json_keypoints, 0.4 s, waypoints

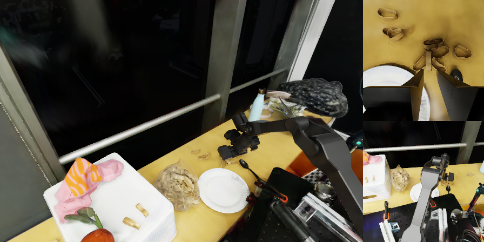R 500 -268 80, 35 -14 -93, -35 -94 1, 21. Camera 230 356 698, 58 -59 -56, -70 -72 3
{"arm": {"points": [458.1, -251.4, 191.7, 507.2, -248.5, 80.3, 492.7, -287.1, 80.5]}}

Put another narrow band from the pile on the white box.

{"arm": {"points": [479.4, -261.3, 140.5, 528.7, -258.9, 29.2, 514.2, -297.1, 29.4]}}
